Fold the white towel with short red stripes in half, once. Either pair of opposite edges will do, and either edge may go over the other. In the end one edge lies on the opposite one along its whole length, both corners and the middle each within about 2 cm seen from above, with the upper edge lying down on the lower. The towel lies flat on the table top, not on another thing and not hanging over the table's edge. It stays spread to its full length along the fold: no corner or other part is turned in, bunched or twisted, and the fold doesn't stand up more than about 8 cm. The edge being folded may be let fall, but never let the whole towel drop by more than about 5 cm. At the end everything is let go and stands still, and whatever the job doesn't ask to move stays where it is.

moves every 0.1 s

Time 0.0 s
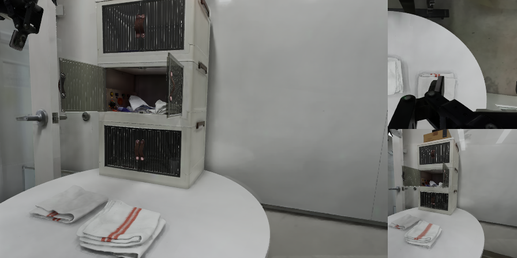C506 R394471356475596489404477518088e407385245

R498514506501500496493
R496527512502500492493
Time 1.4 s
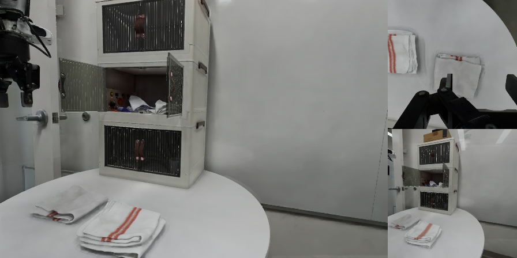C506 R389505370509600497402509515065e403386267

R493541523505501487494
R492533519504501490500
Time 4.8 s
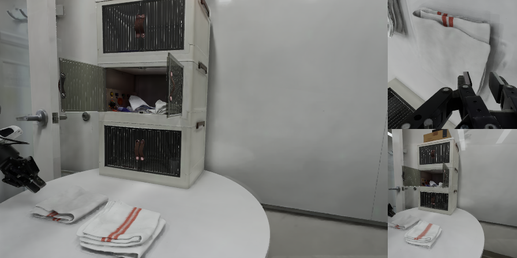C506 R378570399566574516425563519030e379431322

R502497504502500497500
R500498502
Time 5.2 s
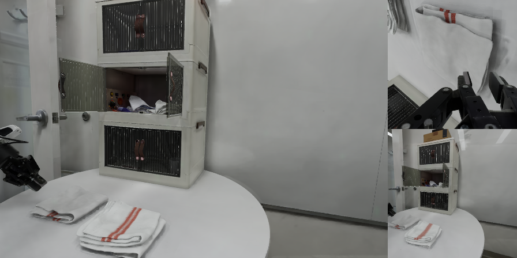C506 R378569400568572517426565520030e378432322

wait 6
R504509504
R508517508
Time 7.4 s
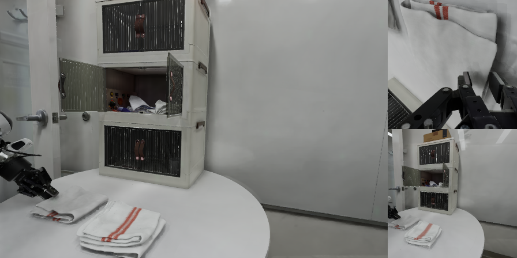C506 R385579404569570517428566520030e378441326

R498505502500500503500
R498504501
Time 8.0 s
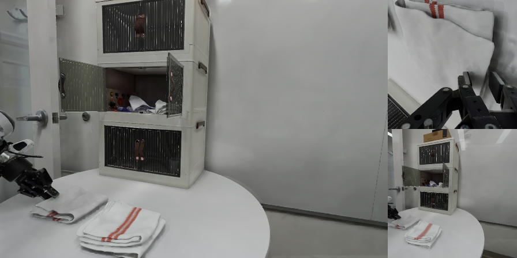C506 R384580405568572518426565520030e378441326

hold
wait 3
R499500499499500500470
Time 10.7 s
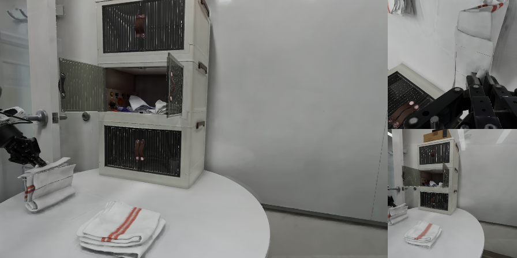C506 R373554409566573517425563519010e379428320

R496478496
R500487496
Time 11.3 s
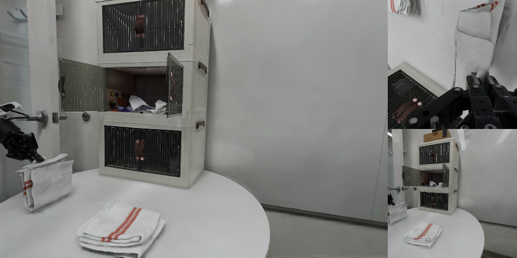C506 R372551408566573516425564519010e379426319

R501494499
R501496500
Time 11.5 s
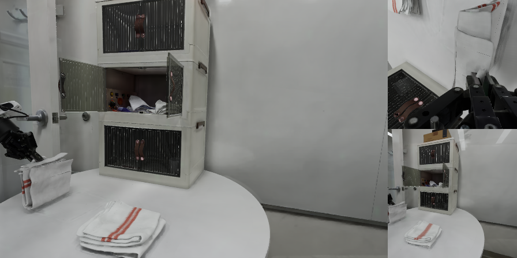C506 R372550407567573516426564519010e378425318

R502498501
R502500501
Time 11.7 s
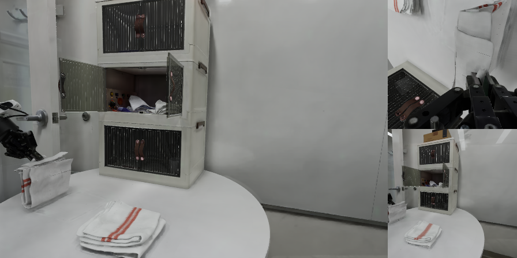C506 R372549407567572517426565519010e378425318

hold
hold
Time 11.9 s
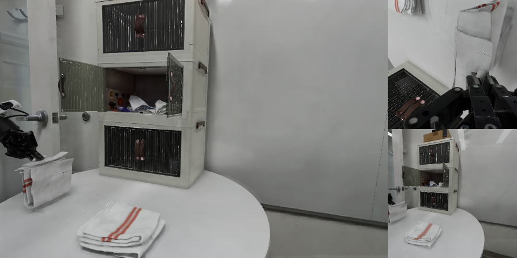C506 R373549407568572516426565519010e378425318

R499501501
R499501501
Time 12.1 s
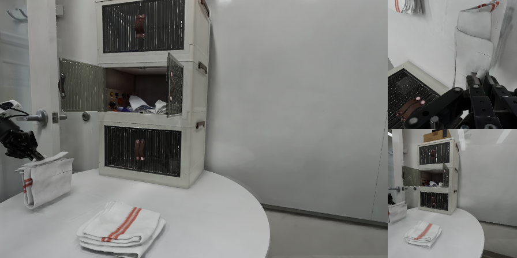C506 R373549407568572516426565519010e378425318

R499501501
R499501501
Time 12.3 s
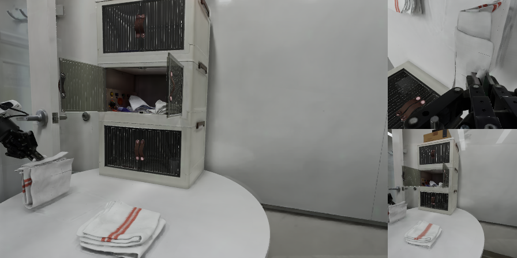C506 R372549407568572517426565519010e378425318

R499501501
R499501501
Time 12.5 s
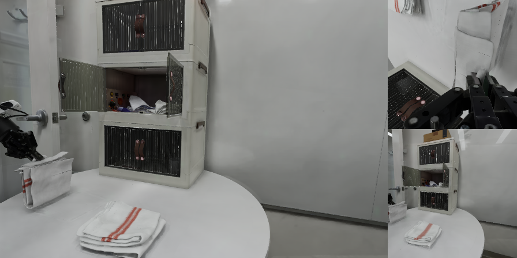C506 R372549407568572517426565519010e378425318

R499501502
R499501502
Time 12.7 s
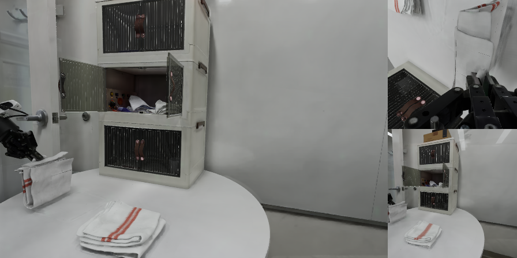C506 R372549407568572517426565520010e378425318

R499501502
R499501502
R499501502
R499501502
R509505499
R518508496
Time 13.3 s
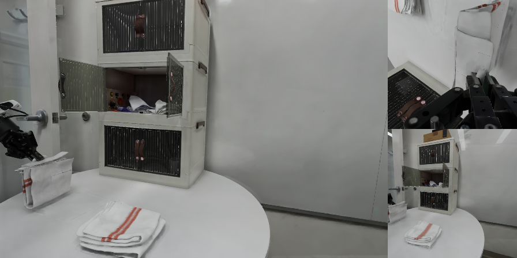C506 R373550407568572516426565520010e378425318

R528511493
R534511491
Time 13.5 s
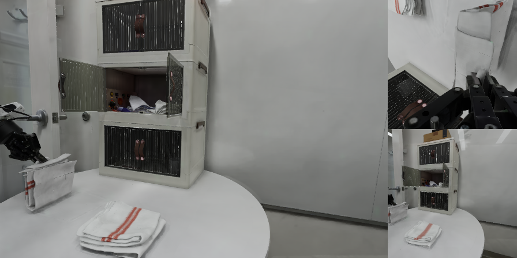C506 R375551407568572516427565520010e378425318

R538509489
R540506487
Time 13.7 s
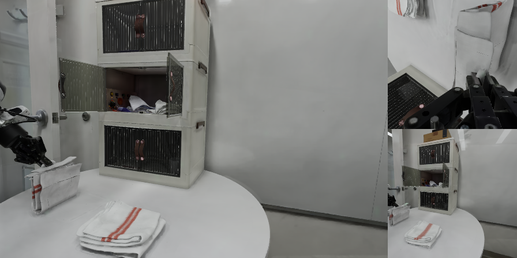C506 R382554406568571516427565520010e380424319

R541506485
R542507484
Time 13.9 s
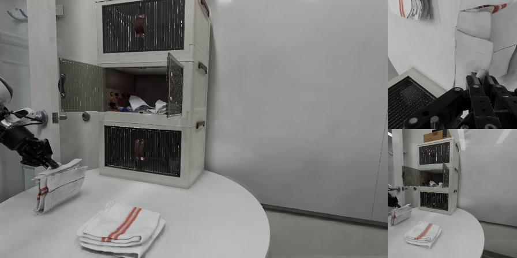C506 R388555405568571516427565520010e382423319

R542512483
R541516483
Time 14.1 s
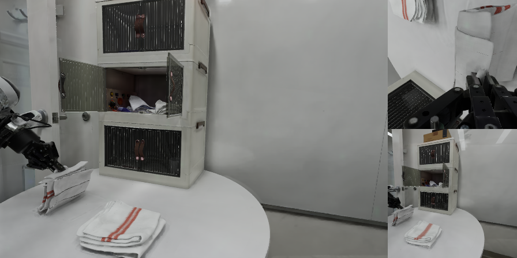C506 R395557403568571516427565520010e384422319

R529513486
R527516487
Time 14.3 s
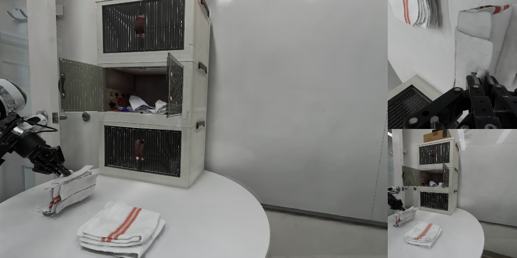C506 R400560401568571516427565520010e386422319

R527520488
R521517491
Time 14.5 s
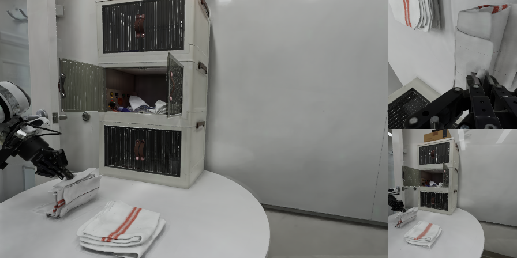C506 R404562400568571516427565520010e386422319

R519519492
R517520494
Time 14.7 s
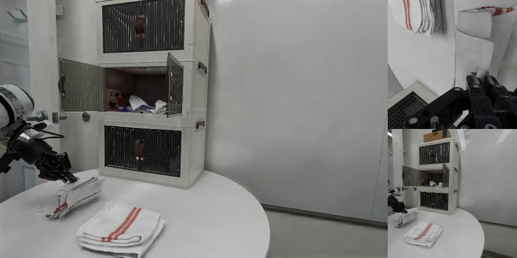C506 R406564399568571516427565520010e387423320

R503519499
R490517503
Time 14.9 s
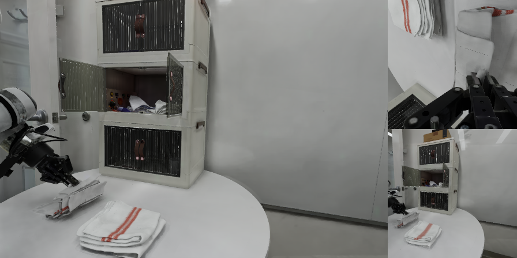C506 R408566398568571516427565520010e387423321

R479516507501499502490
R471515510501499503490
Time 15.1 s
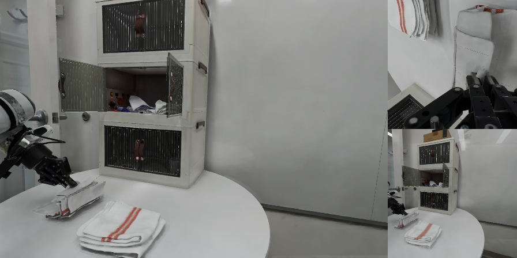C506 R405567398567572517426564520010e387425321

R476513509
R478514508502500506490
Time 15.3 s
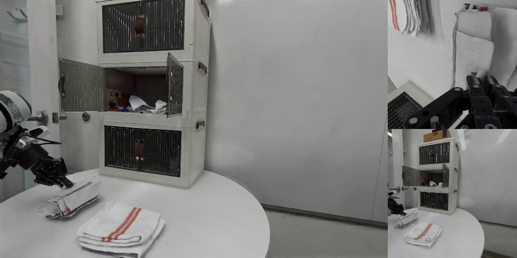C506 R402569400566573518425563519010e386426321

R481515507502501509490
R482515506502501511490
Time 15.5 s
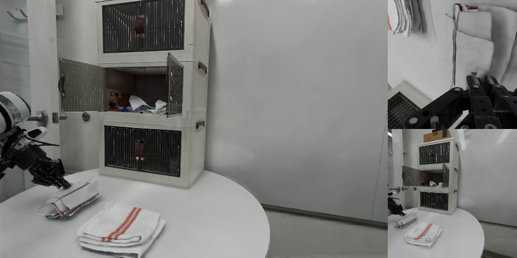C506 R399570400564575520423560520010e385426322

R487513504501501509490
R489512503501501509490
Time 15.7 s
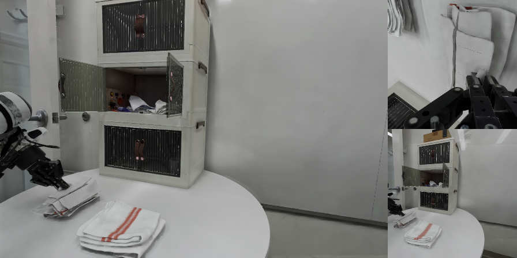C506 R397571401561577521421557521010e386426322

R490512503501502509490
R489512502501501510490
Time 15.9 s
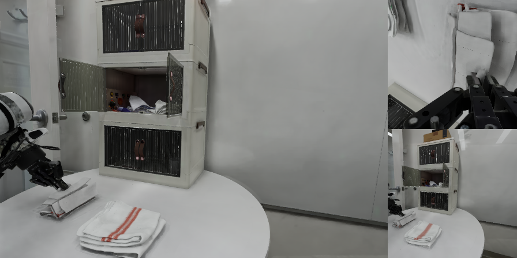C506 R396571402559578521419555521010e386426322

R489512501501501510490
R488512500501501510490
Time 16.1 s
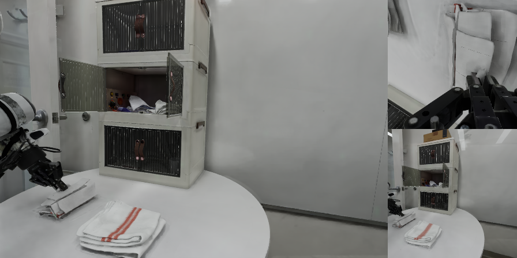C506 R395572403555581522417550522010e387427322

R489511499501501510490
R492509498500501507490
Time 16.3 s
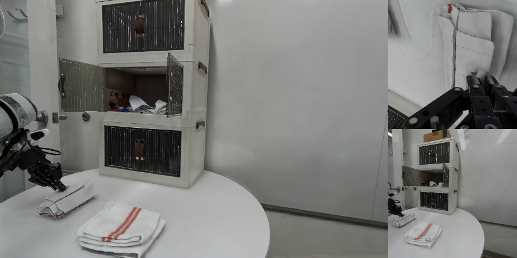C506 R393573403552582523415547523010e388427323

R495508498500501505490
R496506497499501503490
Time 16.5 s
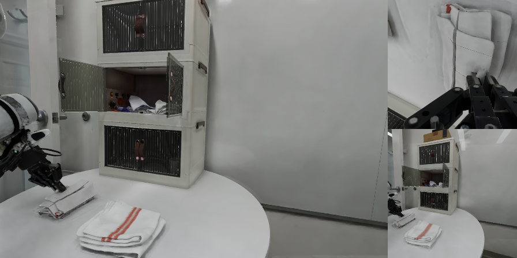C506 R393573403551583523414546523010e388427323

R496506497
R496506497
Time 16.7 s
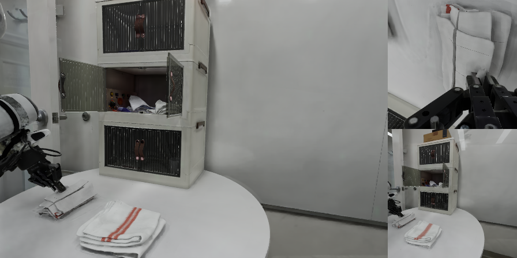C506 R393574403551583523414546523010e388427323

R497506497
R499505498
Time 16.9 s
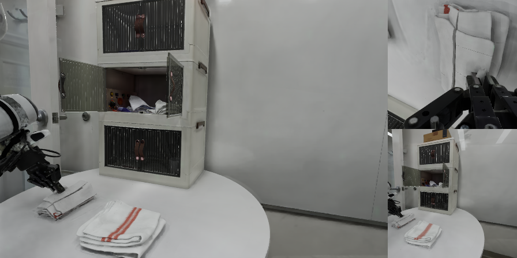C506 R392574403550584523414545523010e389427323

R500504499
R500502500
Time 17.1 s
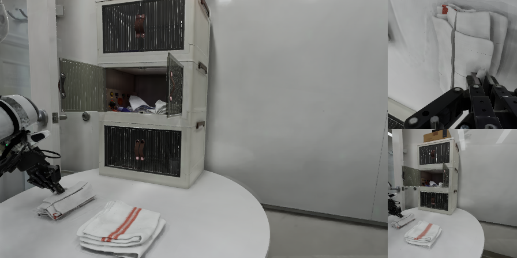C506 R392575402549584522414544524010e390427323

hold
hold
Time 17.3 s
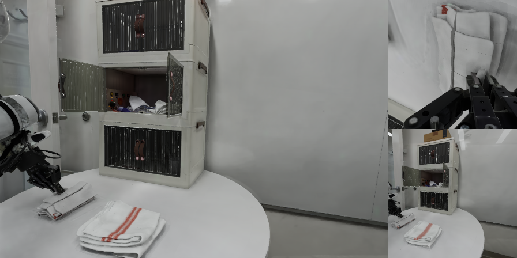C506 R392575402549584522414544524010e390427323

hold
R499500501500499500520
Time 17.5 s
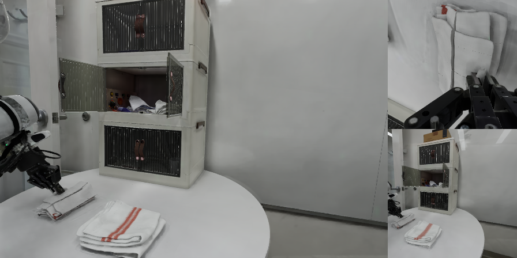C506 R392575402549584522414544524010e390427323

R499500501500499500520
R500500501500499500520
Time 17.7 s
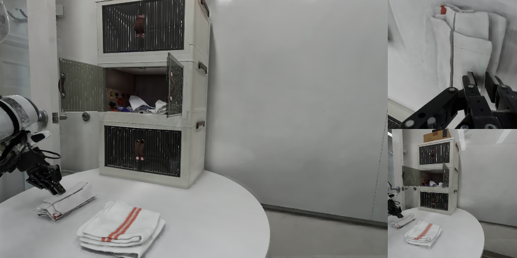C506 R392575402549585522413544524019e390427323

R500500501500499500511
hold
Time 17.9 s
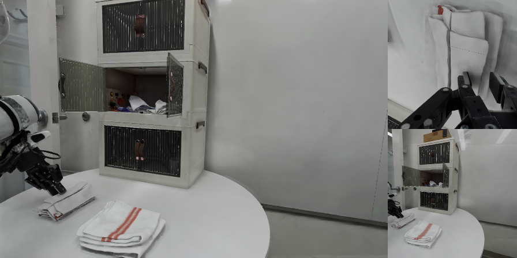C506 R392575402549585522413544524030e390427323

hold
hold
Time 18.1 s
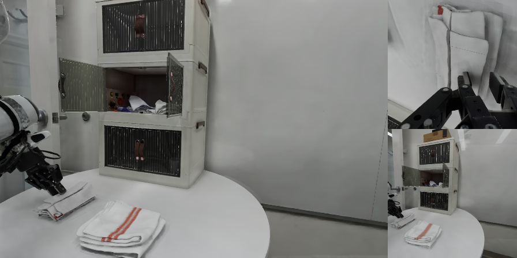C506 R392575402549585522413544523030e390427323

hold
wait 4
R492484498501500503500
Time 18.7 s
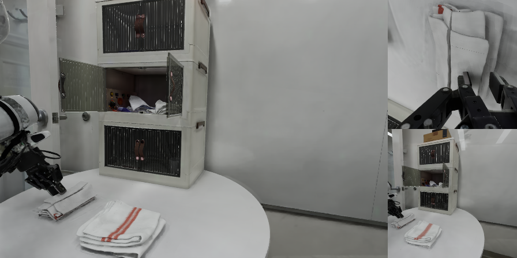C506 R392575402548585522413544523030e390427323

R484469494502500507500
R477453490503500510528
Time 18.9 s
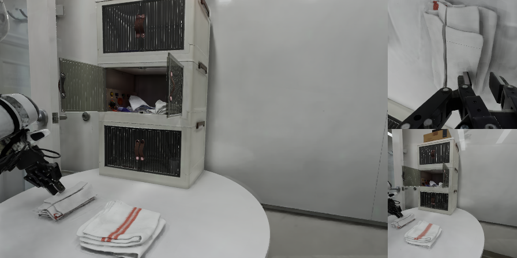C506 R389573403545586524411540523032e390425322

R475442484503501511528
R475435479502502512540
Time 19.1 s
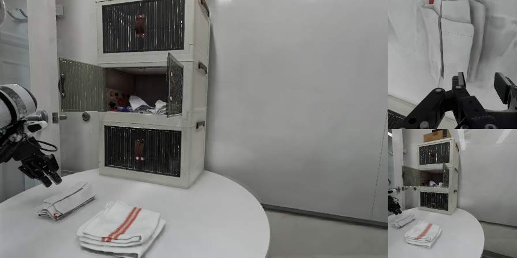C506 R385566404541587527409535523047e391420319

R476434475501502512540
R485451476500502509536
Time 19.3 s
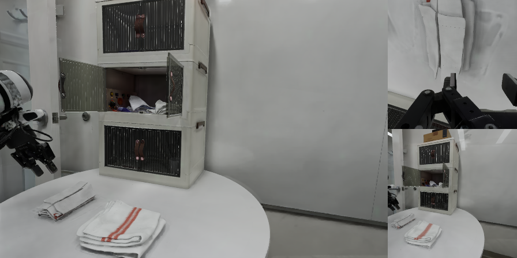C506 R381557403536589528407529524065e393414315

R493470478499502506527
R499486480498502503518
